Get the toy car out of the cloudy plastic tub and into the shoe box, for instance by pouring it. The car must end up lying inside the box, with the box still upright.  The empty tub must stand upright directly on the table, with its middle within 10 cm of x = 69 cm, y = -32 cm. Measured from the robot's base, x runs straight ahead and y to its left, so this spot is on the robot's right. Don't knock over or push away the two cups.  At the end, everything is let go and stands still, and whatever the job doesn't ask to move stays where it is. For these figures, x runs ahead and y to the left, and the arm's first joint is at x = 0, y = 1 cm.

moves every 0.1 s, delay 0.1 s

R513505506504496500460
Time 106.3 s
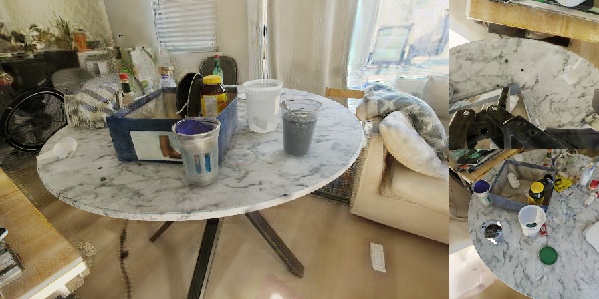C527 R419488367482598489413490548088e336413301

R526511511508493499460
R526511511508493499460
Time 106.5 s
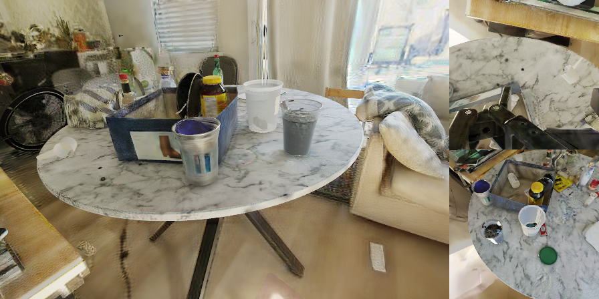C527 R420489367483598490412490547081e337413301

R531514514510491500460
R535514517512488500465
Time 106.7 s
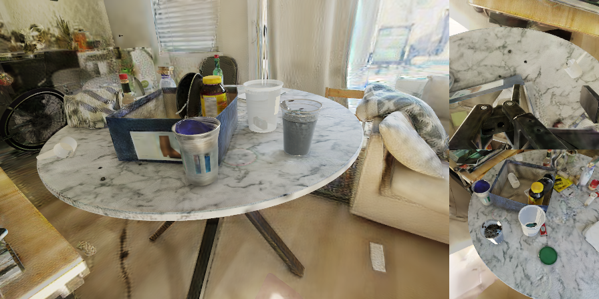C527 R424490368484599494410488543063e339412302

R534513518513488500474
R537513520514488500483
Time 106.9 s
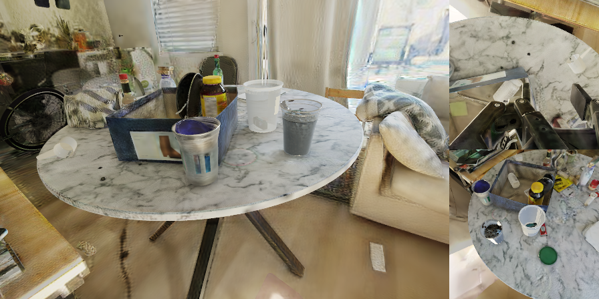C527 R429493370485599498408487537045e341411303

R540512523514488500492
R540512523514488500500
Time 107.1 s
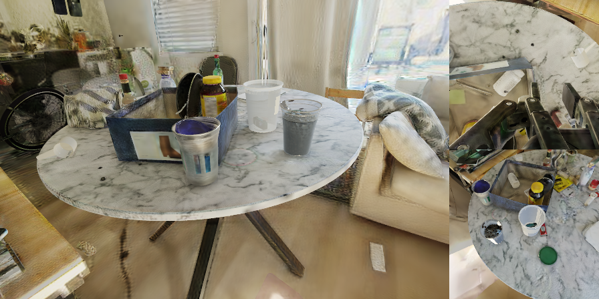C527 R434495372485599504406485531032e345410304

R543513524514487500500
R545513524514487499500
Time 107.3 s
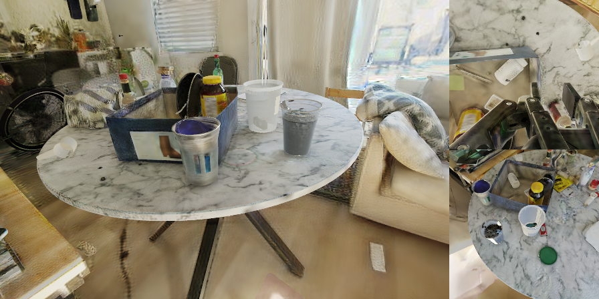C527 R439498375485598510404483524032e349409305

R547514524514487499500
R548514524513488499500
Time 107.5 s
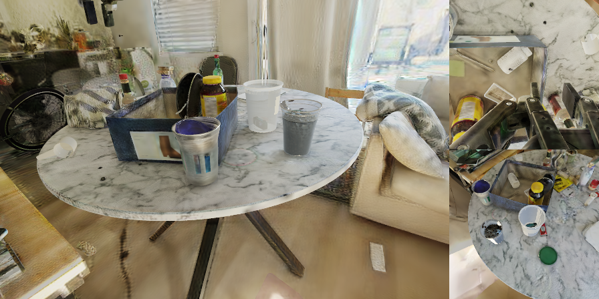C527 R445500377485598516403482516032e354408308

R549515523513488499500
R551515523513488499500
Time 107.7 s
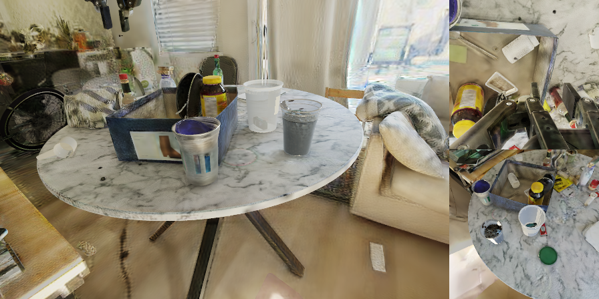C527 R451502380484596522402482509032e359407311

R540511518509491498500
R542511518508491498500
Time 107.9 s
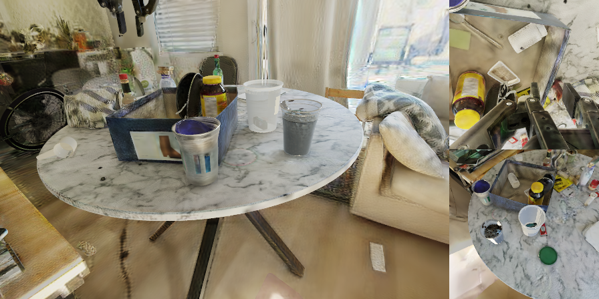C527 R458505383482594529402481501032e365406317

R543511520510490498500
R548513522512488498500
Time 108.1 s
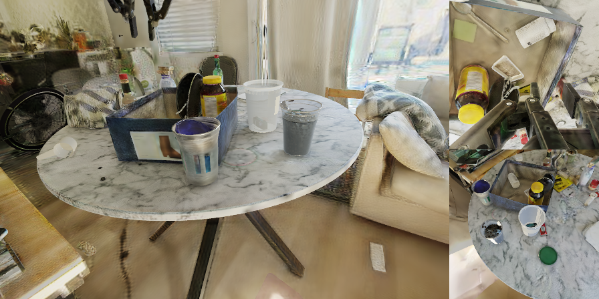C527 R461506385481593531402481497032e368406322

R541512516508491498500
R541513515507490498500
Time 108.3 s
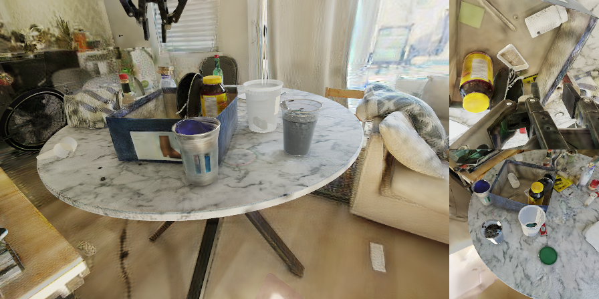C527 R467508388481591537402483491032e372406328

R542513518508489498500
R546513520510487498500
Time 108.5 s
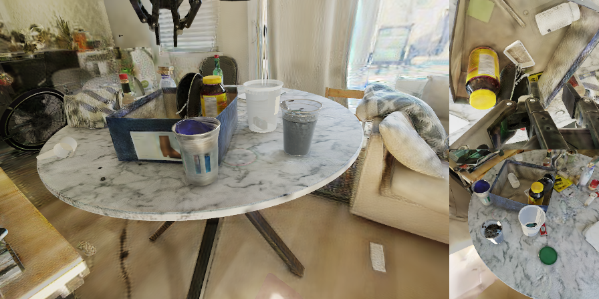C527 R472510390480589540402484487032e377407336

R539512514507490498500
R542514513508489498500
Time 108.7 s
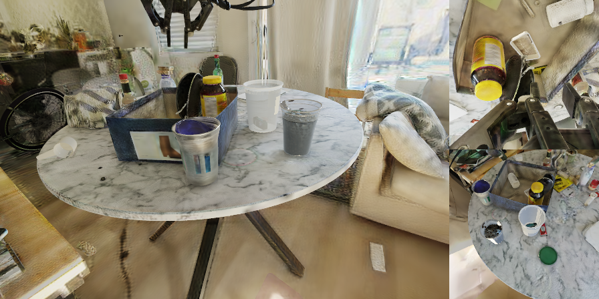C527 R478512393478587544403486480032e382410346

R543515515509489499500
R547515518512487499500
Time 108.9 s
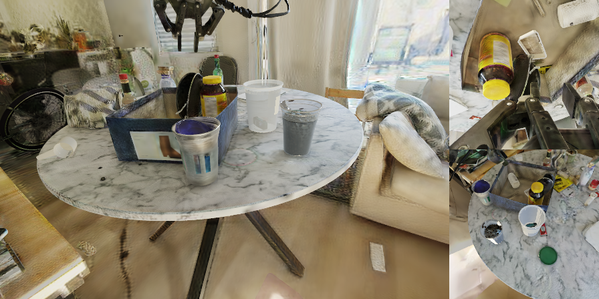C527 R482514394477586546404487476032e386412351

R539512514509490499500
R540514515509489499500
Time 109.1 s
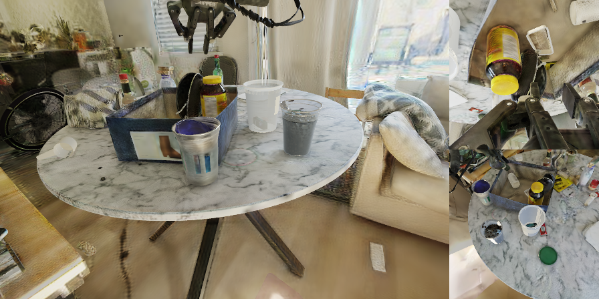C527 R489517396475583550405490469032e394418357

R541514518511488499500
R546513521513487499500
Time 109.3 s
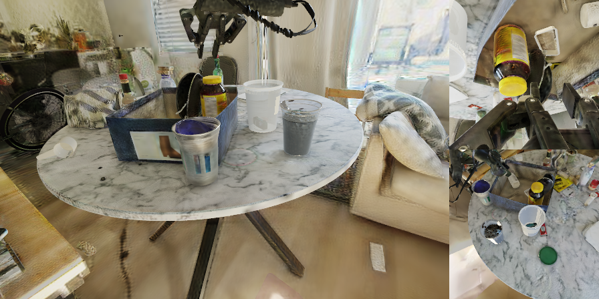C527 R492519398473581552407491466032e398421359

R550515521514486498500
R549516519514486498500
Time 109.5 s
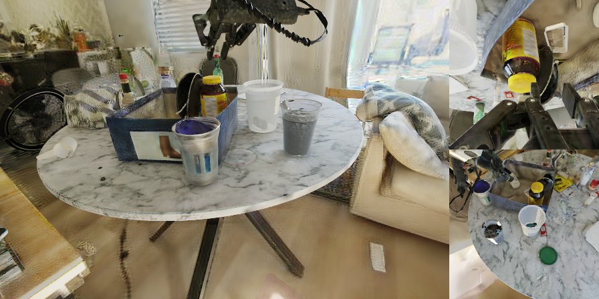C527 R499521401470577556409495459032e407429361

R546515518514487499500
R536511515511489499500
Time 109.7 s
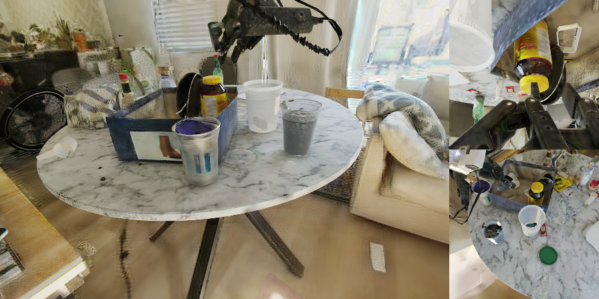C527 R505524403467574559412498453032e414436361

R531507513510490499500
R526504513509491499500
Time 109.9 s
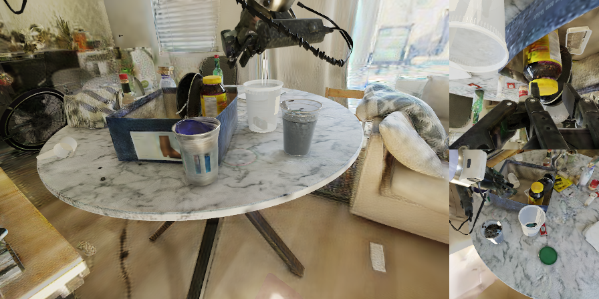C527 R508526404466572560413500450032e418441360

R523501513508492499500
R521500511508493499500
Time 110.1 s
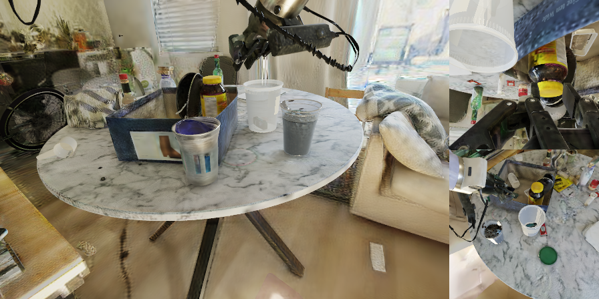C527 R511527406464570561415502447032e422446359

R518500509507494499500
R516499507507494499500
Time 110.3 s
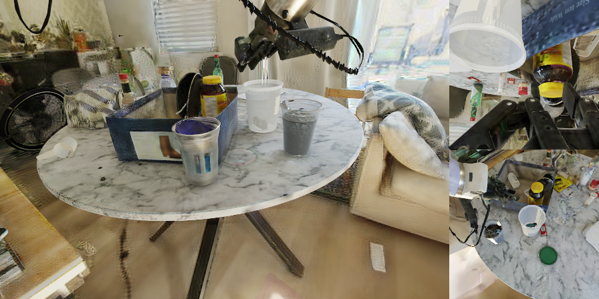C527 R514528407462569562416503445032e425450358

R514499507506495499500
R513498507506495499500
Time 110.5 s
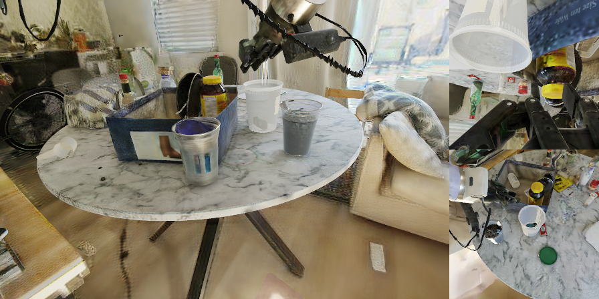C527 R516529407461568563417505444032e428454357

R512498507506495499500
R510497506505496500500
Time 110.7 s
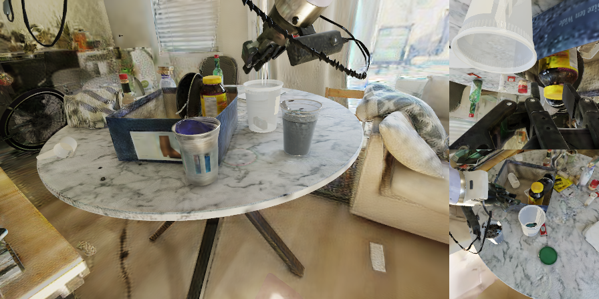C527 R517529408460567563419506442032e430458355

R507496504505497500500
R505495503504498500500
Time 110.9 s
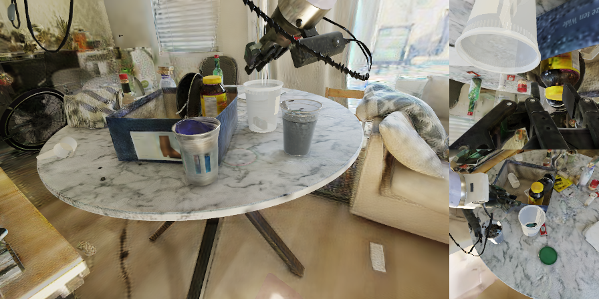C527 R518530408459566563420507441032e431460354

R503494503503499500500
R502493504
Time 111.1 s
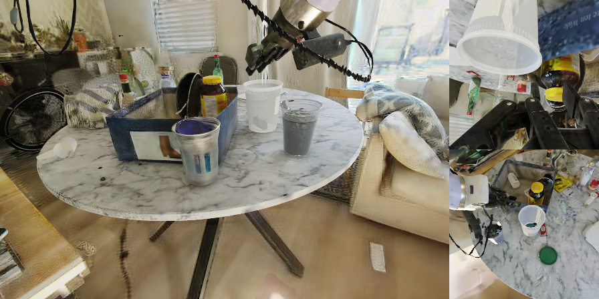C527 R519530408459566563420507440032e431461354

R502492504503499501500
R501494503
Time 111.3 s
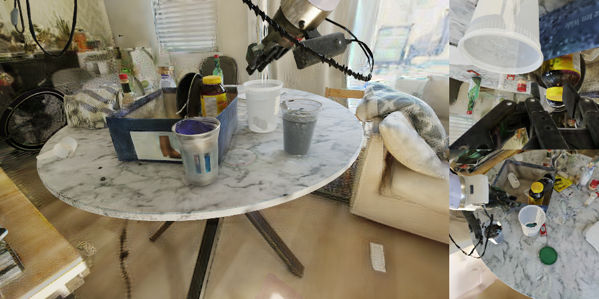C527 R519529409459565564421508440032e432462353

R502497501
hold
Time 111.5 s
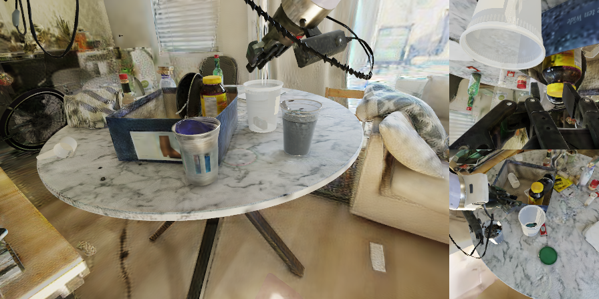C527 R519528409458564564421509440032e432462353

hold
hold
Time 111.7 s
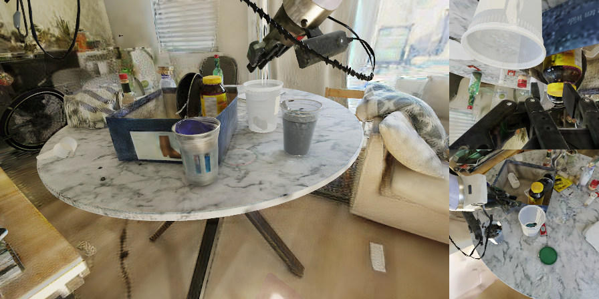C527 R520528409458564565421509440032e433463352

hold
hold
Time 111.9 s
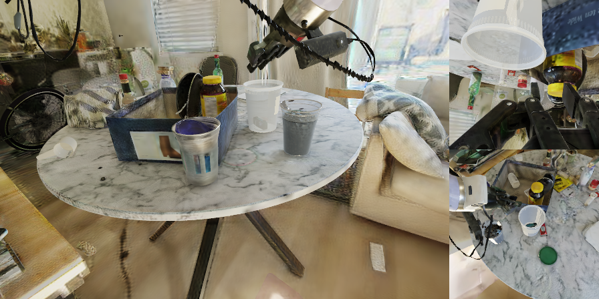C527 R520528409458564565421509440032e433464352

hold
hold
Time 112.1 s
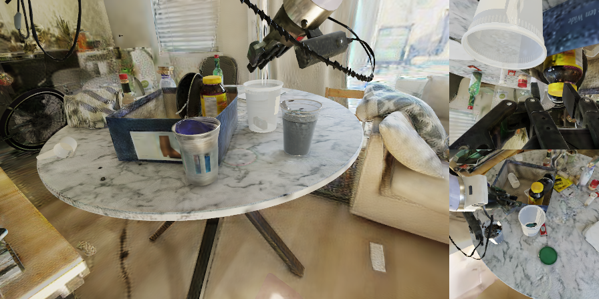C527 R520528409458564565421508440032e433464352

hold
R497510505
R494520511
R492530516
R492537519
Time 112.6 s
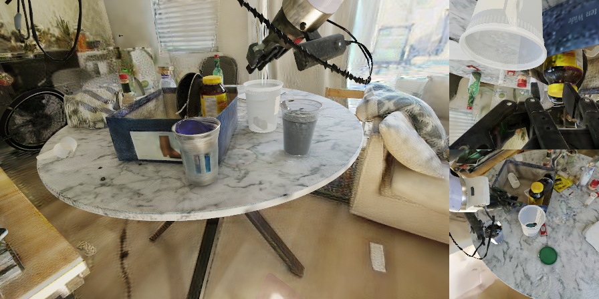C527 R519530411457563565421508440032e433465353

R490540520
R489540519
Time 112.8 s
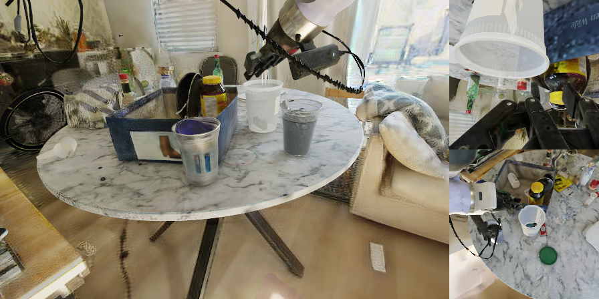C527 R517535413456563564420506440032e433466354

R490534515500501497500
R492528512500501497500
